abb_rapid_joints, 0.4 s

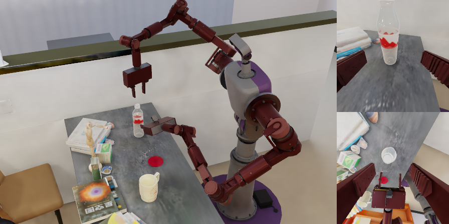R joints 47 65 -31 -75 125 87 103, 548 -303 293, -1 0 -100, -89 -46 1, 59. L joints 24 90 -11 -91 -29 37 -28, 509 -208 144, 35 -84 -41, -92 -38 0, 92. Base. Camera 763 1389 1327, -18 -80 -56, -98 22 0
T_ROB_R: MoveAbsJ [46.7,65.2,-30.8,-74.8,124.5,86.7,103.0], vmax, fine, tool0;
T_ROB_R: g_MoveTo 58.5;
T_ROB_L: MoveAbsJ [24.3,89.7,-11.0,-91.0,-28.7,37.3,-27.5], vmax, fine, tool0;
T_ROB_L: g_MoveTo 92.0;
Set_base [0.0,0.0,0.0];

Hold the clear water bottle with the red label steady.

T_ROB_R: MoveAbsJ [46.5,65.3,-30.9,-74.8,124.2,86.0,103.2], vmax, fine, tool0;
T_ROB_R: g_MoveTo 58.6;
T_ROB_L: MoveAbsJ [24.0,90.6,-10.9,-89.2,-29.1,36.3,-27.2], vmax, fine, tool0;
